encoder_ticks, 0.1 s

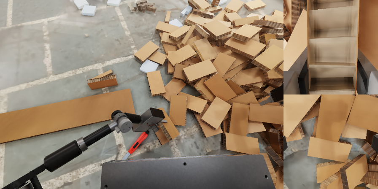R joints 119 -73 -84 -106 15 136 -3, 388 -431 314, 1 -3 -100, 0 -100 3, 82. L joints -99 -77 151 -88 -49 43 121, 366 1 98, 0 -75 -66, -31 63 -71, 26. Camera 230 137 822, 40 -4 -92, -5 -100 2
3400,1219,1087,838,2216,3591,2017,82,922,1167,3766,1051,1489,2535,3423,26

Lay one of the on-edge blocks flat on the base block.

3400,1219,1087,838,2216,3591,2017,82,943,1139,3724,1070,1490,2565,3456,20
